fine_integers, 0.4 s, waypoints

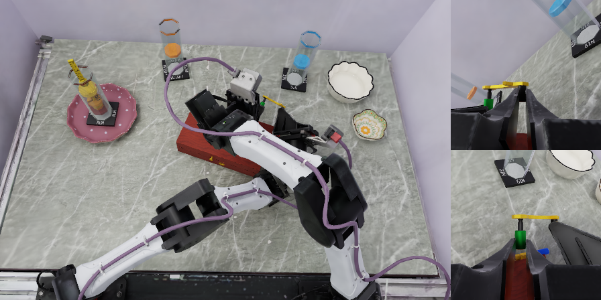R 453 -105 127, 75 -61 -26, -55 -79 27, 11. L 445 -174 110, 99 -8 13, 5 -65 -76, 8. Camera 11 12 851, 40 -4 -92, 1 -100 5
45306,-10469,12674,20858,-4175,14455,1113,44491,-17442,10967,-15684,8046,-18469,814

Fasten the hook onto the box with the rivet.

45112,-10579,12568,20732,-4093,14416,0,44589,-17320,11099,-15696,7961,-18436,0
